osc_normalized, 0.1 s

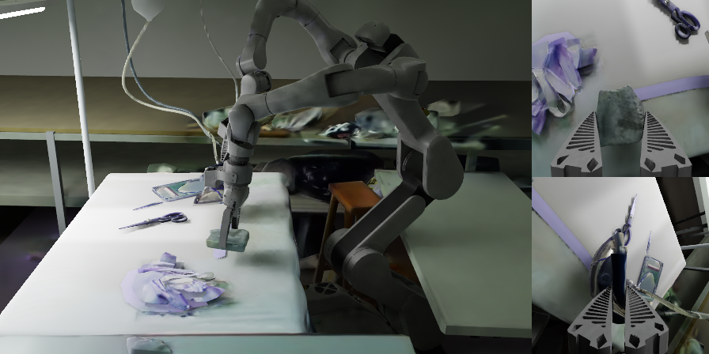R 454 -208 182, 19 -37 -91, 46 -78 42, 27. L 552 121 71, 12 -8 -99, -58 -82 0, 106. Camera 991 1617 826, -33 -88 -34, -94 35 0

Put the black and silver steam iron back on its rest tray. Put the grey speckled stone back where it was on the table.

[-0.005, -0.049, -0.004, 0.015, -0.001, -0.022, 1.00, -0.014, 0.047, 0.003, -0.008, -0.003, 0.009, -0.41]
